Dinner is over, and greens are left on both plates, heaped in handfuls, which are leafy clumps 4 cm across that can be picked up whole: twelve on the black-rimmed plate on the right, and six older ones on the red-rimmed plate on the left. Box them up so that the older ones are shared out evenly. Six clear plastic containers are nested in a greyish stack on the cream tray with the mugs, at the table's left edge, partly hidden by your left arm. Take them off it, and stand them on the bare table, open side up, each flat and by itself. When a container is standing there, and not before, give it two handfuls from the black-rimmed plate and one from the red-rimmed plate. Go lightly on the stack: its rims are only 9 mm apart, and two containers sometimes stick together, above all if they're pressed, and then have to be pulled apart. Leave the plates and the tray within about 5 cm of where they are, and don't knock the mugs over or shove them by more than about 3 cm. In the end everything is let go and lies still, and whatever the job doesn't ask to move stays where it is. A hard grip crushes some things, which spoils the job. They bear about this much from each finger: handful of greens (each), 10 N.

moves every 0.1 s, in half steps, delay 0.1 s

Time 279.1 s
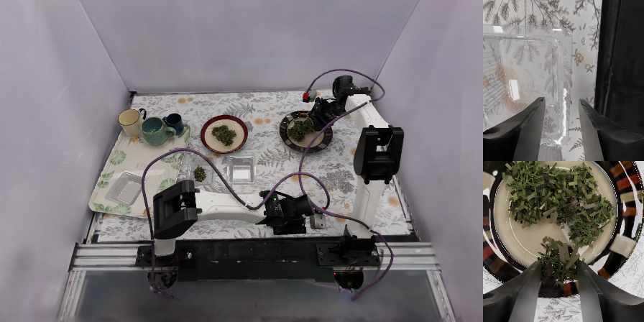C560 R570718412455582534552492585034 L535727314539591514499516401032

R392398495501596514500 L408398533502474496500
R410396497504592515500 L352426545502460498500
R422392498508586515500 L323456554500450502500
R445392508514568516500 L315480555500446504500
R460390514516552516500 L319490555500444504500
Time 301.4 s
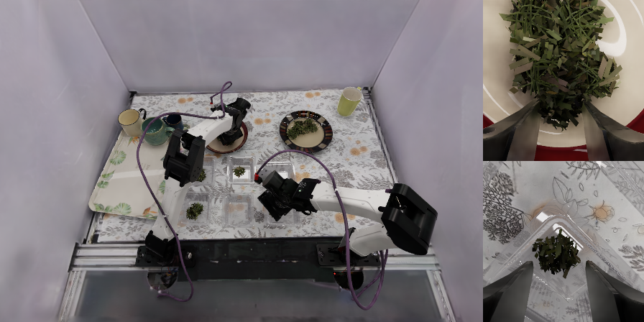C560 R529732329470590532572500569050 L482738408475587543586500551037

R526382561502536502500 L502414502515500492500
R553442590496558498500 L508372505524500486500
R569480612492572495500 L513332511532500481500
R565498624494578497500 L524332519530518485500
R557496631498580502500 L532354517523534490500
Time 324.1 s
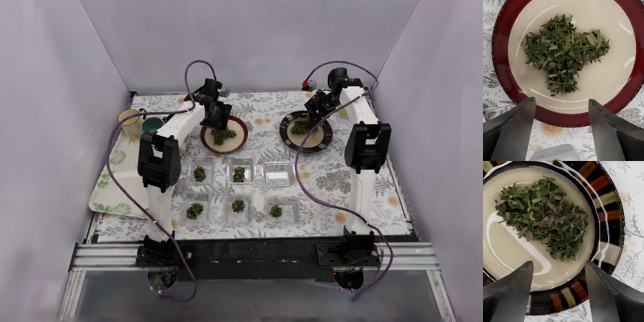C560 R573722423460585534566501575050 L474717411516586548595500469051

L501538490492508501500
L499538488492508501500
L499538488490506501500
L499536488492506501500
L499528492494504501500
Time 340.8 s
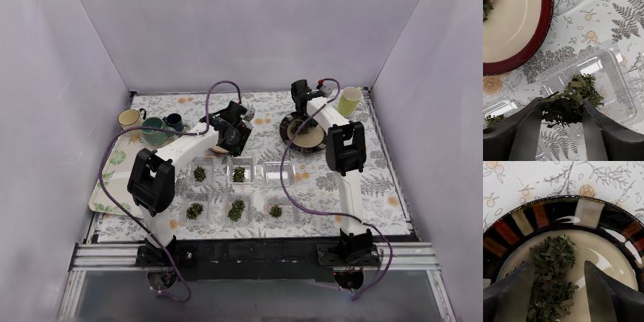C560 R573731428545574549575497434047 L493715379523588542587501451035

R497558510 L515594453494512501500
R497550510 L512582485
R497544508 L514564497
R497544506498500502495 L518542502
R498546504496500502495 L514536497
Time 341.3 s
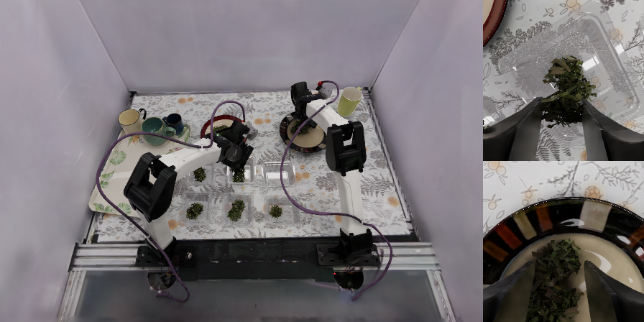C560 R573733429545573551575499434047 L494725371524589539585500447035

R500546502496500502494 L511532491496504502514
R500544502494500501494 L507532487494504503512
R500542500494500501494 L504534484494504503510
R500530500496500502494 L502534484492504503500
R496524500496500502494 L499512486492502503500
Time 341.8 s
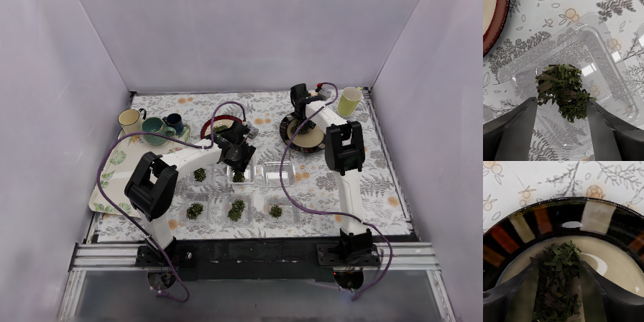C560 R573736430546573550575499434037 L495727372525588541585500447048

R496522500498500502494 L501482490494502503500
R496520500498500502494 L498424502
R496520500496500502495 L497374514500498500500
R496520500496500502507 L473378566504478496500
R496518500 L443412603502456498500
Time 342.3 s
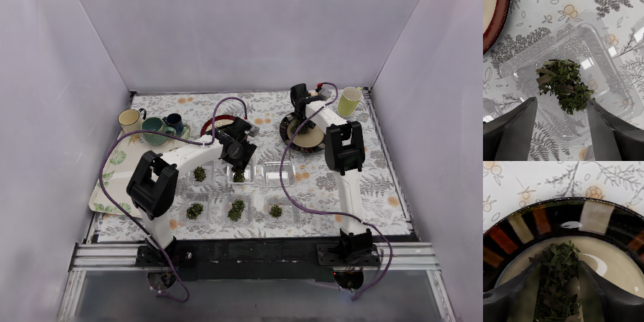C560 R573736430546573550575499434036 L496720373525589539585500447048

R496516498 L410462631498438502500
R494516495 L396500646494428503500
R494514495 L403518639494428503500
R496512496 L414510632498428502500
R494498499500500504500 L435512606502442500500
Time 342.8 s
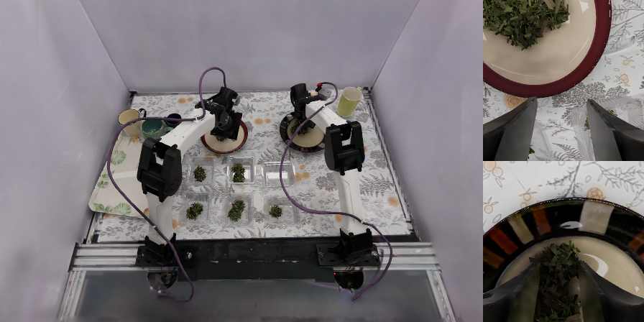C560 R573735430546573551575499434035 L484715397514588545596499474048

R494482501502500504500 L449520583502456500500
R494448503510498505500 L463530542500472502500
R491414507515498508500 L479528526500482502500
R487374507525498509500 L484508516504488502500
R481332508535498512500 L488492517506490501500
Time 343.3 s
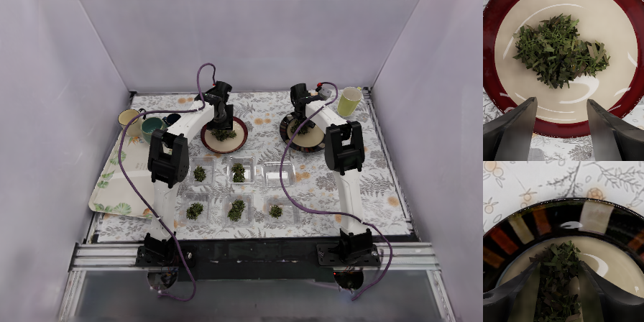C560 R573735430546573551575499434035 L477723412503589545600499496048

R458326500527480511507 L486488515506490501500
R434332495515462510500 L487490511506490503500
R406372478497440506500 L487490511506490503500
R385408464484426500507 L485490510506490503500
R500500500500500500500 L500500500500500500500
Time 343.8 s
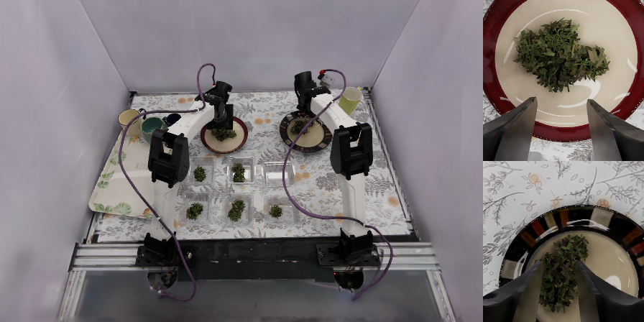C560 R568718431535572560582507444031 L477723413502588547600499497048

R500500500500500500500 L500500500500500500500
R519496506506510501507
R514492501
R500482500
R496478502504500498507
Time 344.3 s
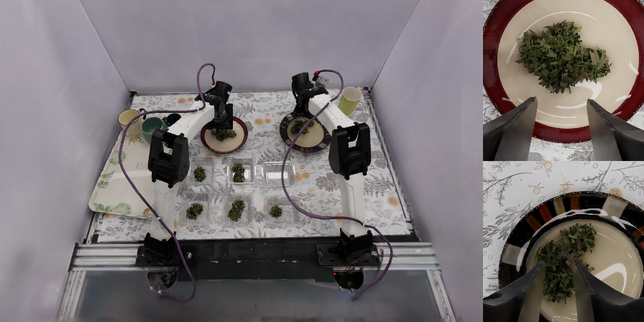C560 R566720430532574559585505448027 L477723413501588547600499498048

R496476502
R496476502
R496478502504500498507
R496478502
R498478502
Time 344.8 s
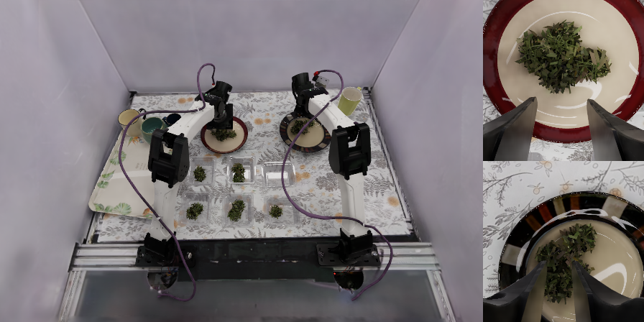C560 R566720430532574559585505448023 L477723413501588547600499498048

R500478502504500498507
R500478502
R500480502
R463442484500478500507 L496498502500498500500
R427404466498456500500 L490496503500496502500
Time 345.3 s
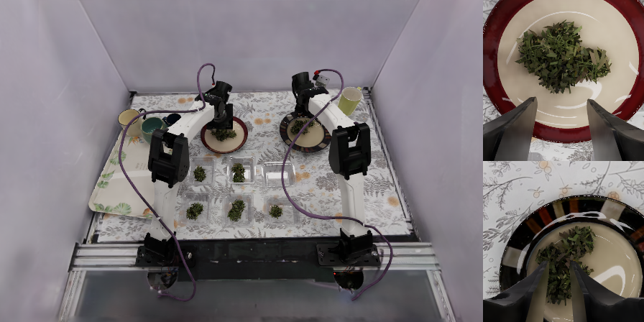C560 R566719430533573560585505447019 L477723413501588547600499498048

R398404455488436499500 L490496503
R376414451482424500507 L490496503
R388448454478428500500 L492496501
R411492450470434497500 L494496501
R438520455468448497507 L494496501
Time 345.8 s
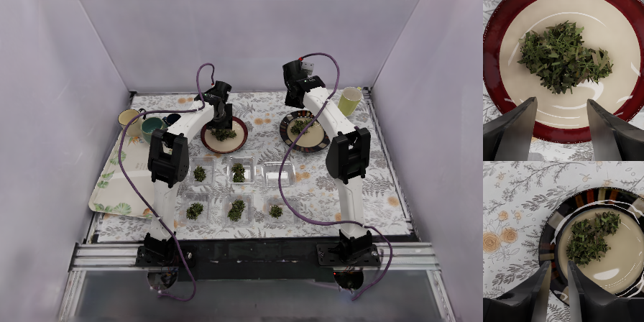C560 R549702426514574566597503476015 L476723413501588547600500499048

R455532465472460497500 L496496502
R470548475476472497500 L496496502
R478556478478480498500
R481552486482486500500
R481546490486488501500
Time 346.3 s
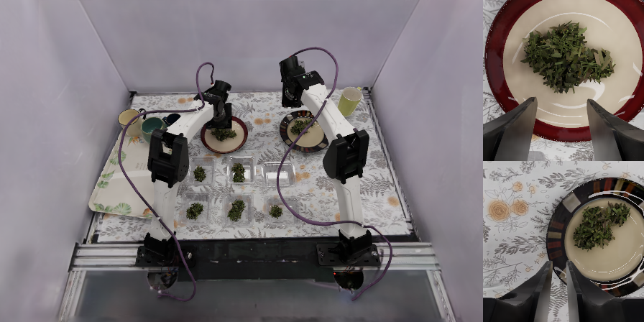C560 R545699422505578562600499492013 L475723413500588547600500500048

R481544492486490501500
R483540494488490501500
R485536494490492501500
R488524495494496501500
R494508497
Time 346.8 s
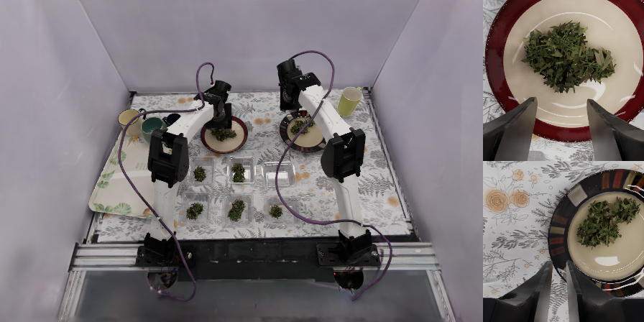C560 R543704421503582558600499496013 L475723413500588547600500500048

hold
hold
R502502500
R504502500
R502502500
R502502500
R502502500
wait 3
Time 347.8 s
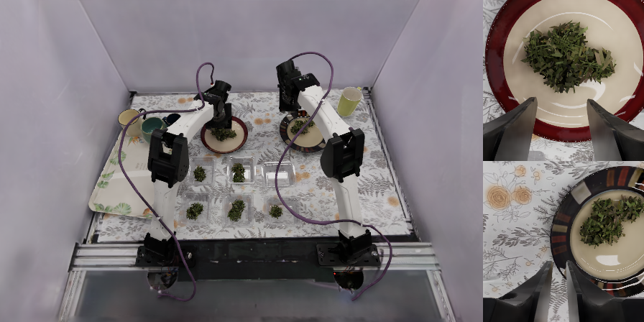C560 R542705421502582557600499497013 L475723413500588547600500500048

hold
hold
R508500501500492500514
R514502501500486500500
R530506499498464500506
R542496502500444500500
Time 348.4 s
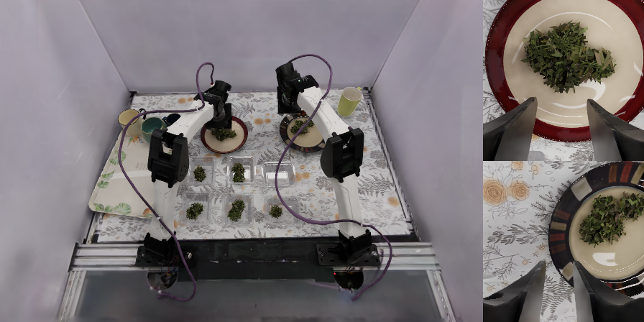C560 R542709419502584554600498501026 L475723413500588547600500500048

R562480507502428502507
R569462513508418505509
R559460512509410507517
R548470505507404507511
R532480499503406506515
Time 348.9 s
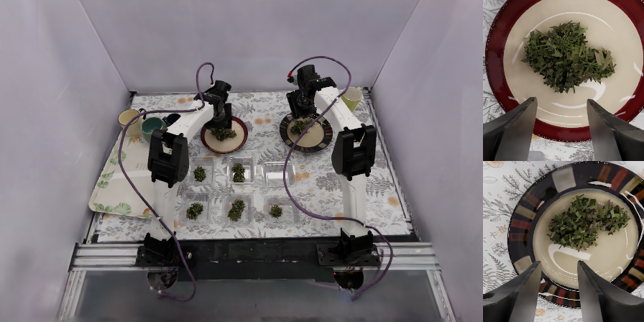C560 R556714420484588545593498537037 L475723413500588547600500500048

R525488495500408504509
R520510500500428504507
R523544496496448504500
R515556488493468505500
R509552491493480507500
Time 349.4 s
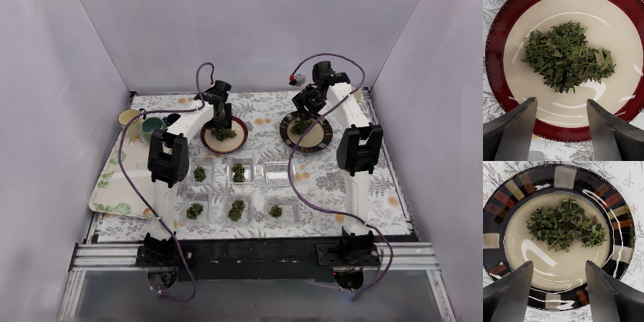C560 R563715421468588536571497571050 L475723413500588547600500500048

R500532498497488508500
R495512508503492508500
R497504508503494508500
R497502506501494508500
R498498504501494508500
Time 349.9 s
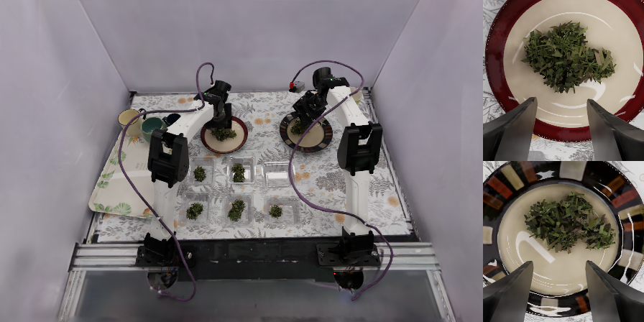C560 R563721420467589532567499574050 L475723413500588547600500500048

R498498504501496508500
R500498504501496506500
R500500504
hold
hold
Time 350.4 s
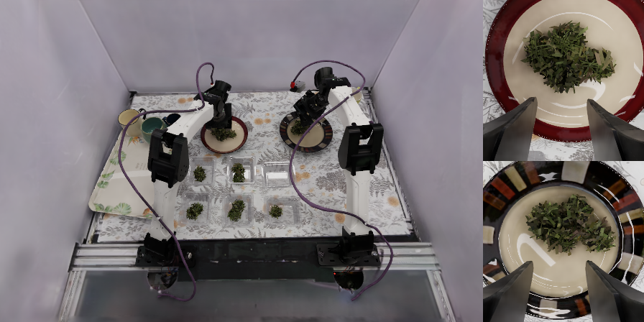C560 R563721420463587532566500576050 L475723413500588547600500500048

hold
R500496502
R500496502
R500496502
R502510504
R504524504
R506546505
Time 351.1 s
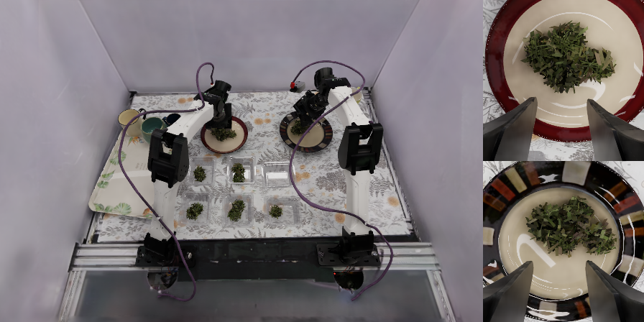C560 R563721421463587532565500576050 L475723413500588547600500500048

R508570501
R508574497
R508566501
R508556501
R506552501
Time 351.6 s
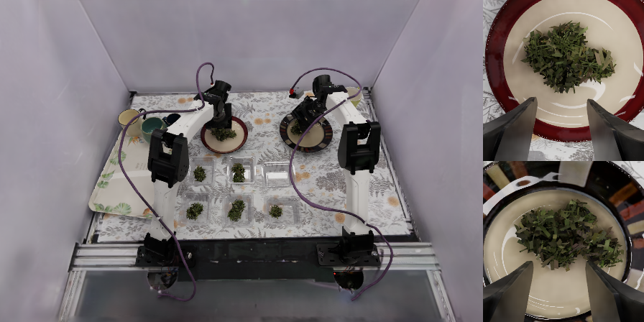C560 R563730421463587532565500576050 L475723413500588547600500500048

R504548496
R504546496
R505534494
R505526492
R505524490496500500495
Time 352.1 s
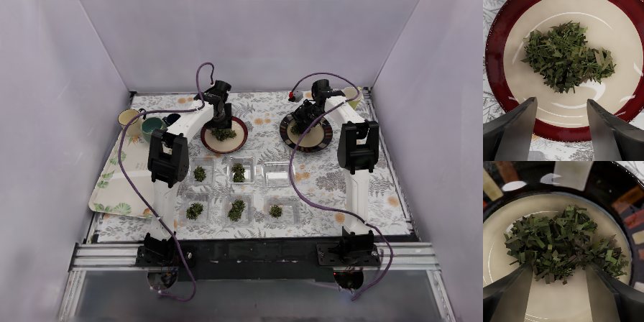C560 R564735422462586533565499576050 L475723413500588547600500500048

R505526488494500499495
R505524488494500499494
R503524486494502499494
R503524486494502499494
R503522486492502499494
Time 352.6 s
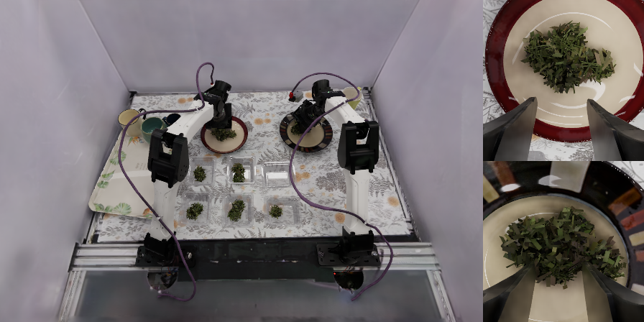C560 R564735423462586535565498576042 L475723413500588547600500500048

R502522484492500499494
R502522482490500499494
R502518484492500499494
R501514486492500499494
R501510486492500499495
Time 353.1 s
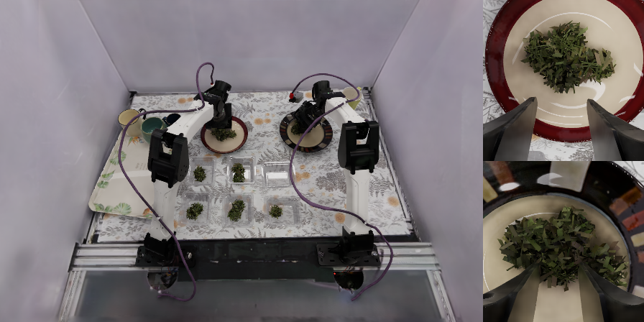C560 R564736423462586534565498576035 L475723413500588547600500500048

R501508486492500499495
R501506486492500499507
R501504486492500499500
R501504486492500499500
R501502486492500499500
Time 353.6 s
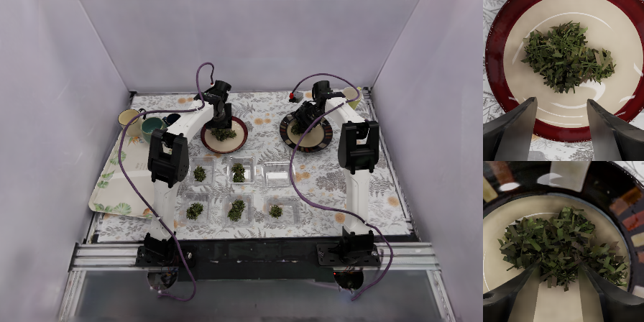C560 R564736423462586534565498576035 L475723413500588547600500500048

R503486490496500498500
R503470492500500498500
R500434496508500499500
R500400500516502500500
R494358499526502501500
R488318501536500502500
R466308500532522503500
R442318494524544505500
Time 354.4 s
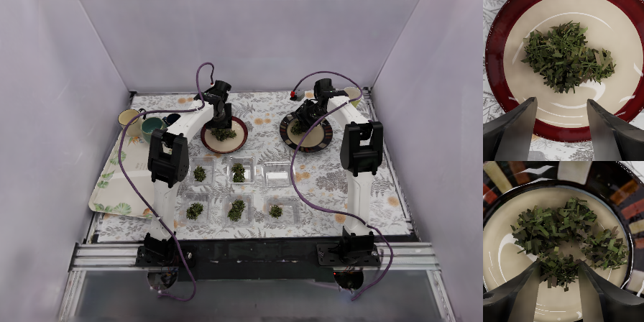C560 R564731421462585535565498576035 L475723413500588547600500500048

R420356477509566507500
R401388465499576510500
R411404464497576510500
R433402471499576510500
R461394488507564509500
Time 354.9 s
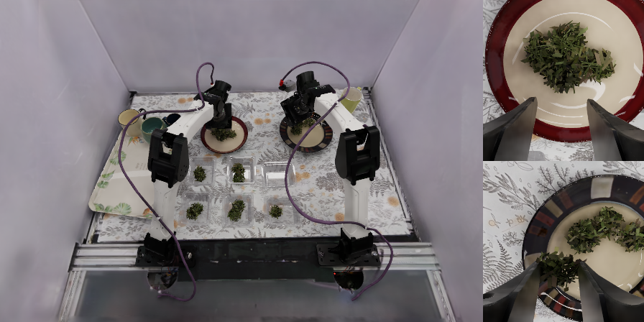C560 R549716416472585544583498556035 L475723413500588547600500500048

R478396500513552507500
R496412504516536504500
R499420506516524502500
R499422510518516502500
R497420512520510502500
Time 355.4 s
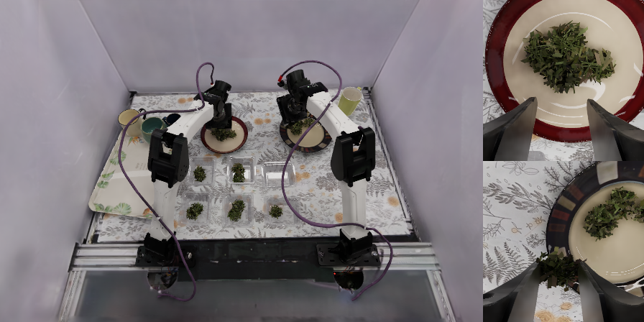C560 R544713412483587546594502533035 L475723413500588547600500500048

R495420514522508502500
R493420513522506502500
R493422511520504502500
R493432509518502504500
R497456506512502503500
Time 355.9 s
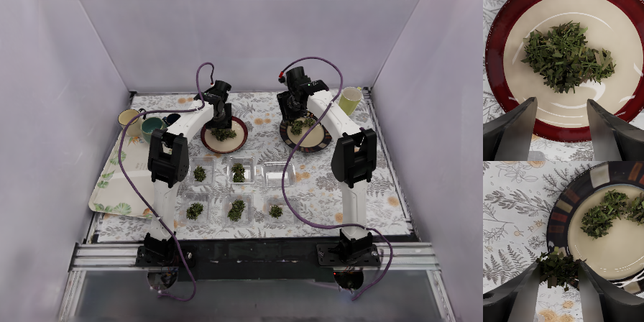C560 R543706413484584551595500530035 L475723413500588547600500500048

R502492500
R502516502
R500526502
R500524502
R500524502
R500524502
R500524502
R500524502
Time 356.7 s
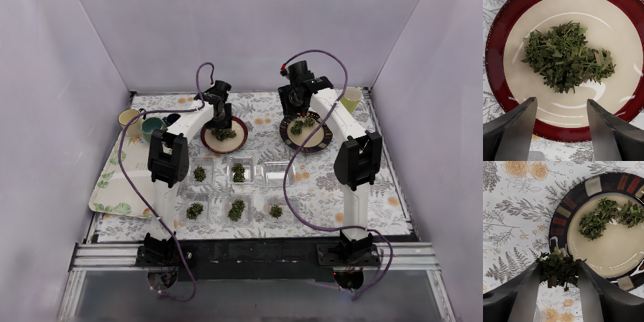C560 R543700414483581556596500529035 L475723413500588547600500500048

R500520500
R500512500
hold
R500496502
R500496502
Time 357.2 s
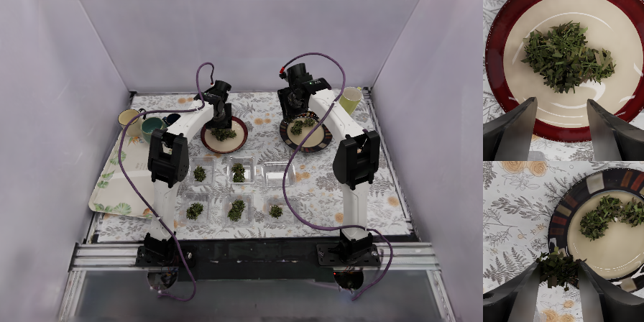C560 R543703414484583554596500529035 L475723413500588547600500500048

R500496500
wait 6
R490500483498496498500 L500520502
R479502468498492498500 L500538502
R455508427496484498500 L500558502
R429504390498476498500 L496578496
R408484364504470500500 L497582494
